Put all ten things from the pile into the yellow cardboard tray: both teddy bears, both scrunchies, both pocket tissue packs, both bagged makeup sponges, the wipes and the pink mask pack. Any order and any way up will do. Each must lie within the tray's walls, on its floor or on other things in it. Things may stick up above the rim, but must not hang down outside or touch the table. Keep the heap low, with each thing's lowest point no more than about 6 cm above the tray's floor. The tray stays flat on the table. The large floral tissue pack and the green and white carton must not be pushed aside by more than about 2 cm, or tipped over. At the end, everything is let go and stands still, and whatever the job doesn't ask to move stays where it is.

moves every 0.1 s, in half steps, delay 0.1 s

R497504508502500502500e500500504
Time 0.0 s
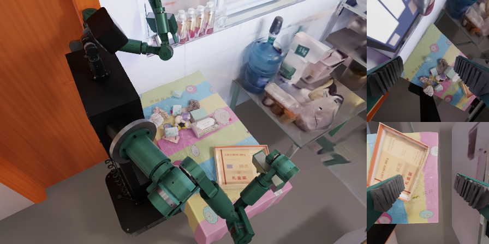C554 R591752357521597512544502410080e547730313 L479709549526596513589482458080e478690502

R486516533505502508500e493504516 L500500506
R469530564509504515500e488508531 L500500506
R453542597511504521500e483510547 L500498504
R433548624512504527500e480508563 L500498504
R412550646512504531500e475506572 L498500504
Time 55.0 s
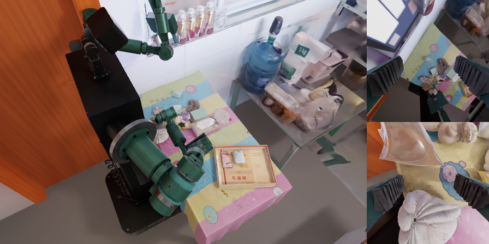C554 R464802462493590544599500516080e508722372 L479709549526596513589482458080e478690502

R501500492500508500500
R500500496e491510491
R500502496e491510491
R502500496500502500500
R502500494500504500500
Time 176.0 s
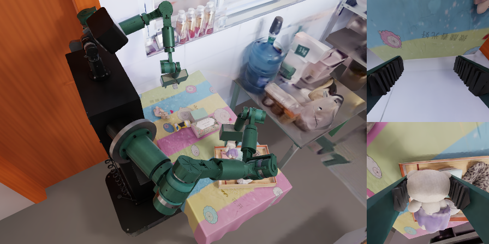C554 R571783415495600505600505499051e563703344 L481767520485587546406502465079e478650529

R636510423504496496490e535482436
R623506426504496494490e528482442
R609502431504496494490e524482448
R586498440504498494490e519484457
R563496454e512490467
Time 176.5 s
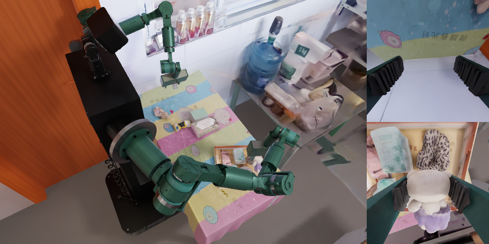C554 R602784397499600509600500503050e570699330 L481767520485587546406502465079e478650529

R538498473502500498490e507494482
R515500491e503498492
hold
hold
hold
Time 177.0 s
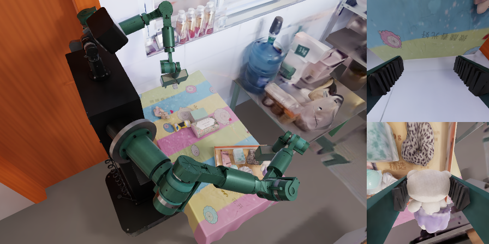C554 R607784393500600510600499503050e571698327 L481767520485587546406502465079e478650529

hold
R500506500
R500516500
R498520502
R498518502
R500518500
R500520500
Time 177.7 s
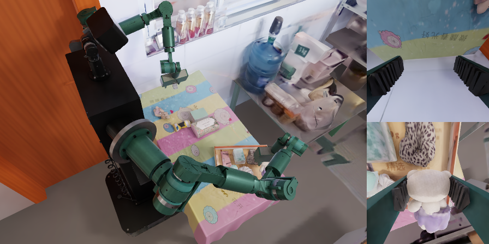C554 R607788394500599510600499503050e571699328 L481767520485587546406502465079e478650529

R500520502
R500518502
R500512502
R500512502
R500514502
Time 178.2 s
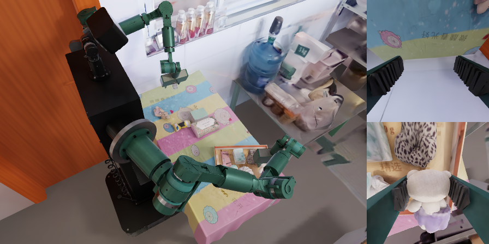C554 R607792394500599510600499503050e569701329 L481767520485587546406502465079e478650529

R498514500
R498512500
R500510500
R500510500
R500510502
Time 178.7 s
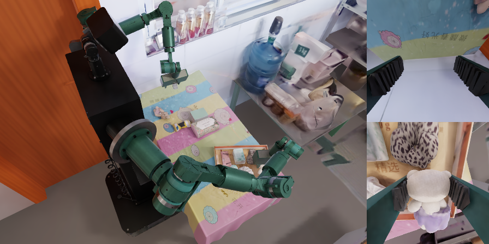C554 R607795394500599510600499503050e569702331 L481767520485587546406502465079e478650529

R500508502
R500506500
R500506500
R500506500
R500506500
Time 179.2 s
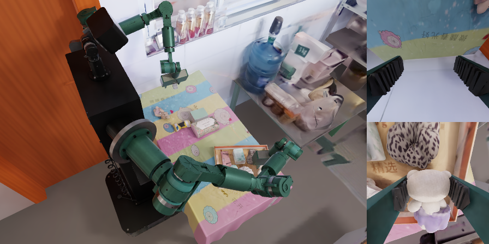C554 R607797394500599510600499503050e568702332 L481767520485587546406502465079e478650529

R500504500
R500504502
R500506502
R500506500
R500504500
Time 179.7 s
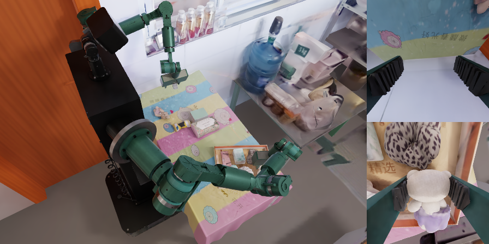C554 R607798394500599510600499503050e568703332 L481767520485587546406502465079e478650529

R500504500
R500504500
R500504500
R500506500
R500504502
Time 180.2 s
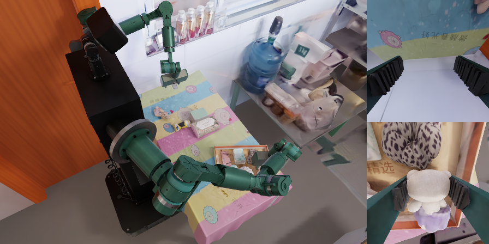C554 R607800394500599510600499503050e567703333 L481767520485587546406502465079e478650529

hold
hold
hold
hold
R500500500500500500516
R500500500500500500516
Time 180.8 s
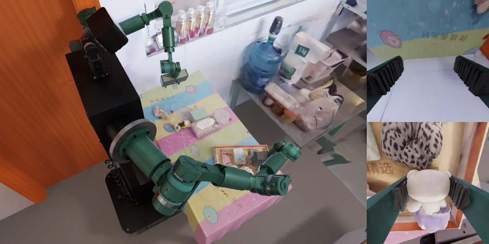C554 R607800394500599510600500503052e567703333 L481767520485587546406502465079e478650529

R500500500500500500513
hold
hold
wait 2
R500476496
R500450494
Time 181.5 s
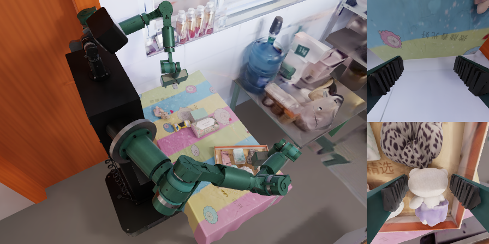C554 R606799394500599510600500503066e568702332 L481767520485587546406502465079e478650529

R501426492
R497412492
R475416506
R456424521
R444432528
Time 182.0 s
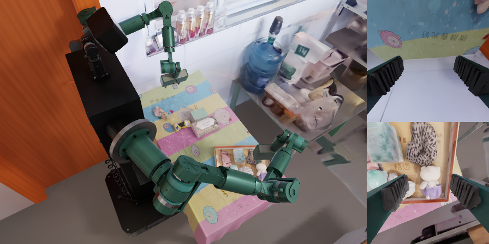C554 R601778396500599510600500503066e572697326 L481767520485587546406502465079e478650529

R440436532
R440436532
R437436534
R463464519
R492490505
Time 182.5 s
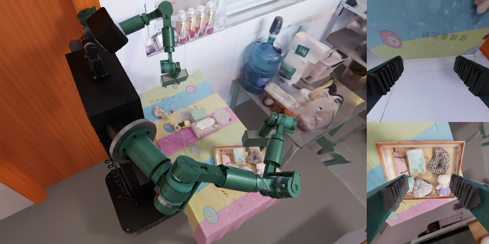C554 R587762404500599511600499503066e573694327 L481767520485587546406502465079e478650529

hold
hold
hold
R496504504500496500500e498502504
R487510513498488498500e495506514
R472520526498478498500e488514525
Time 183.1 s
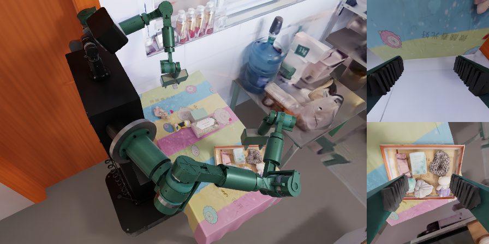C554 R587763404501599510600499505066e573694329 L481767520485587546406502465079e478650529

R455530541500468498500e481522537
R442538552500458496500e475528546
R430542559500450494500e466530556
R415544566500444494500e459532563
R403544573498438494500e451532571
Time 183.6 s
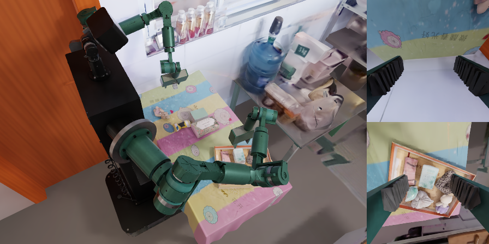C554 R570773418501600510588494547066e565701342 L481767520485587546406502465079e478650529

R392542577500434494500e443532574
R382538580503430492500e437532570
R376532578503428490500e431528569
R370524577505428490500e427524567
R371518573507430490500e426520561
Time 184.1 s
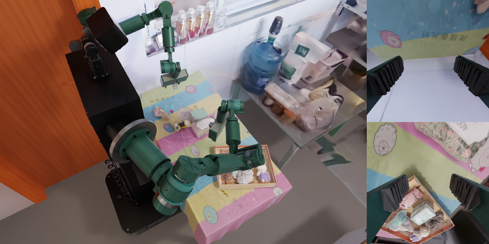C554 R540783438503599512540488591066e549708360 L481767520485587546406502465079e478650529

R371510569507432490500e424516557
R375502563507436490500e424510553
R382496558507440490500e429506545
R392492549509446491500e435504538
R407488542509454491500e444502530
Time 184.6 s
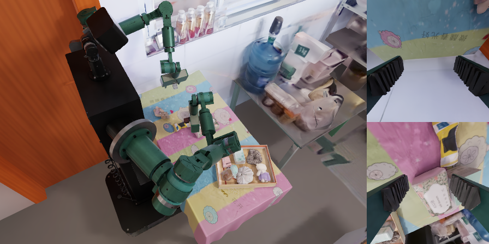C554 R509783454502598520482481596066e531711373 L481767520485587546406502465079e478650529

R426488533507464492500e454498525
R444490524504474494500e465496520
R467494514502486496500e479498511
R488498505e492500503
hold
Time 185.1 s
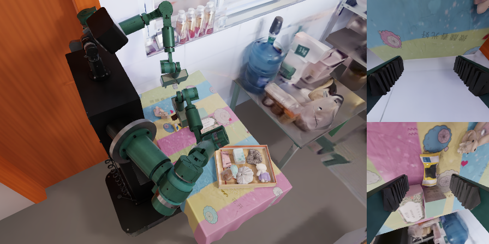C554 R497781460503597524461479590066e522711378 L481767520485587546406502465079e478650529

hold
hold
hold
R500506504500500500483
R500514506502500500483
R500518506502500500491
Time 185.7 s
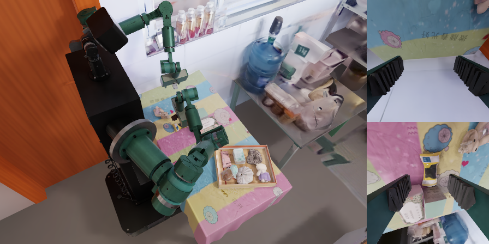C554 R497783460503597524462479590051e522711378 L481767520485587546406502465079e478650529

R499518508
R499516508
R497516508502500502500
R497518508
R500512504
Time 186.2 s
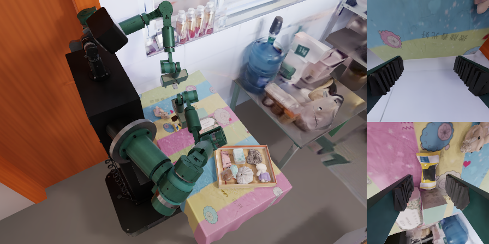C554 R497788462502597525461477589050e520712378 L481767520485587546406502465079e478650529

R500510504
R500514504
R500518504e502494504
R500518504e500492506
R500518504
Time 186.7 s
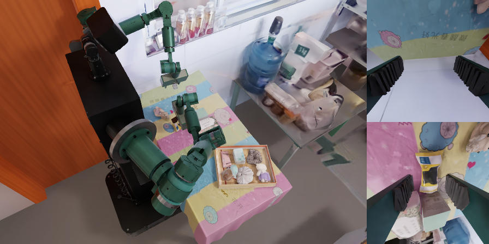C554 R497792463502597525461477589050e519712378 L481767520485587546406502465079e478650529

R500518506
R500516506
R500516506
R500518506
R500518504
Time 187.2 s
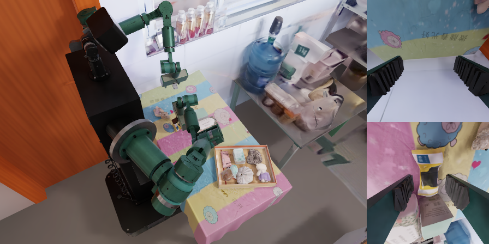C554 R497796465502597525461477589050e517711380 L481767520485587546406502465079e478650529

R500518504
R500518504
R500518506
R500518506
R498510496498496496500
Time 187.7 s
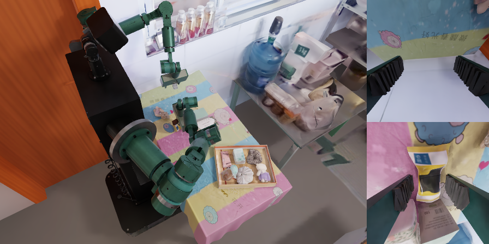C554 R497801466502597525461477589050e514710381 L481767520485587546406502465079e478650529

R495502486497492490500
R493500483497490490500
R495502486497490492500
R497502488498494494500
R497502490498494494500
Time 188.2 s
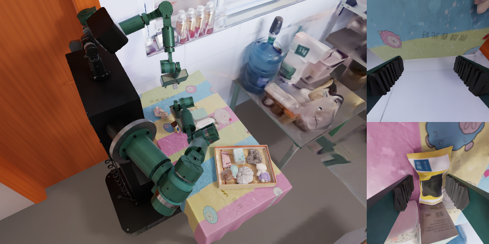C554 R496801463508597524453483587050e513711381 L481767520485587546406502465079e478650529

R499502490499492492500
R499502488499492492500
R499502490498494494500
R499500492496494494500
R499500492498494494500
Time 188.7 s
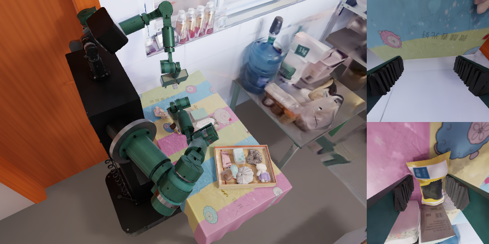C554 R496802460512597523447487584050e513712380 L481767520485587546406502465079e478650529

R498500494
R500502494498498496500
R502502494
R502500494500498496500
R502500494500496496500
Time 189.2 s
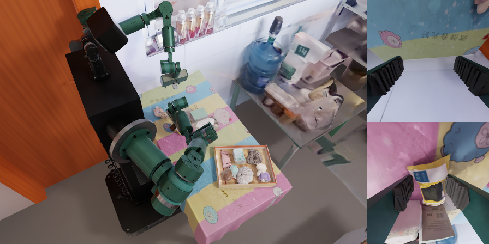C554 R495802459515596522444490582050e512712380 L481767520485587546406502465079e478650529

R500502496498496496500
R500502496
R500500494500498496500
R502500494500498496500
R502500496500498496500
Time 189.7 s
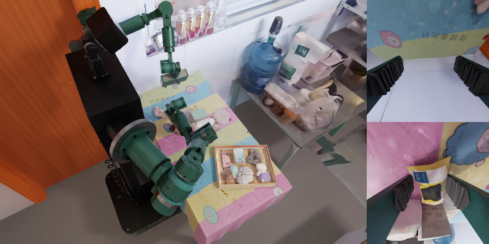C554 R495802458518596522441492581050e512713380 L481767520485587546406502465079e478650529

R500502494498498496500e492510493
R500502494498496496500e490510493
R500502494
R500500496500498498500
hold
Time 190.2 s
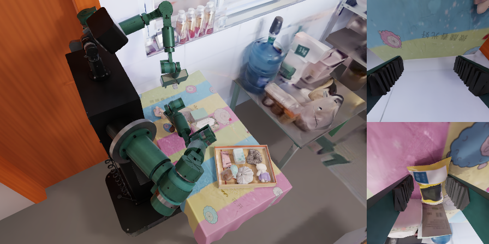C554 R496802457520595522439494579050e511714379 L481767520485587546406502465079e478650529

hold
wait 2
R502500502500498498500
R504500504500496496500
R506500504
R506500504502496498500
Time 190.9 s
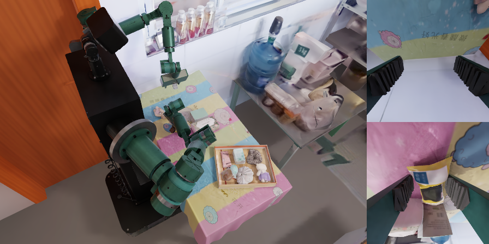C554 R496803456522595522438496578050e511714379 L481767520485587546406502465079e478650529

R504500504502494498500
R502500504500494498500
R504500504500496496500
R504500504
R504500504500496498500
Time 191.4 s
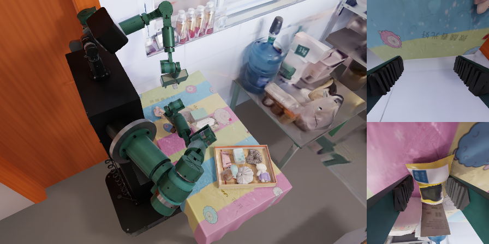C554 R497803457523594524435496576050e511714379 L481767520485587546406502465079e478650529

R504500504500496498500
R504500504502496498500
R504500504502496496500e496508494
R504500504500496496500e492506495
R502502502
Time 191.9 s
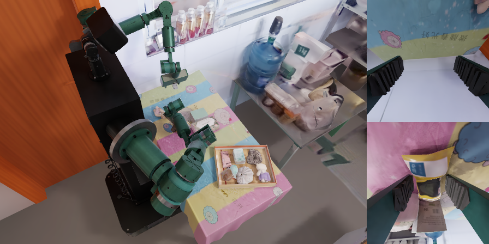C554 R498802459524593526432497574050e511714379 L481767520485587546406502465079e478650529

hold
hold
hold
hold
R502500502500498500460
R500500500500498500460
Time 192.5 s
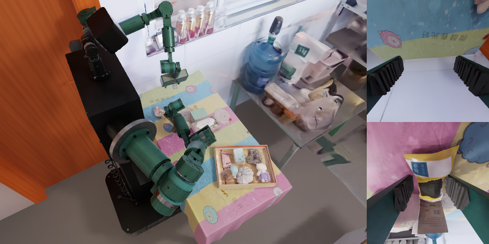C554 R499803459524593526431498573041e510714379 L481767520485587546406502465079e478650529

R500500500500500500460
R500500500500500500462
R500498500500500500462
R502500500500500500462
R490478499
R480454497
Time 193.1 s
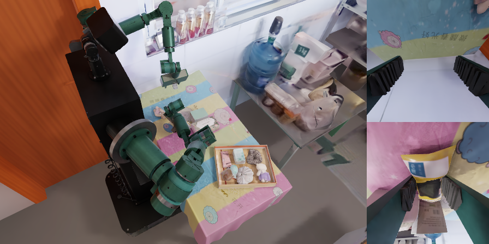C554 R498801458524594525432498573039e512714378 L481767520485587546406502465079e478650529

R487428487
R500412478
R533420464
R555430456
R542462471
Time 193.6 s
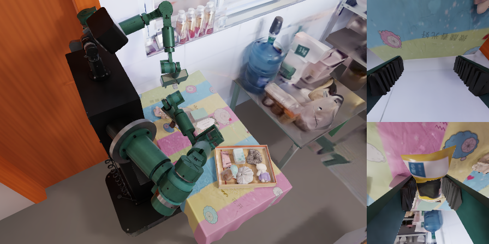C554 R501781452524594526431498572039e520713376 L481767520485587546406502465079e478650529

R513490493
hold
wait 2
R533500490498506500490e519496493
R610490470494526500490e561484482
R694470447492548497490e603464467
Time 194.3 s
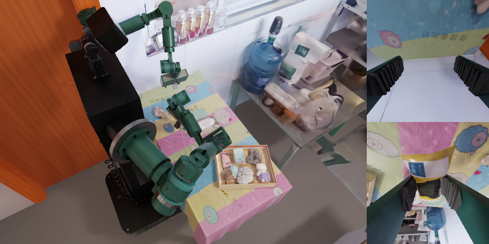C554 R512779448525594522437499578039e531711372 L481767520485587546406502465079e478650529

R731446434492558497490e621448456
R707434436496554500490e610444454
R633446455500536500490e571458465
R556476480500514500490e529482484
R508496497
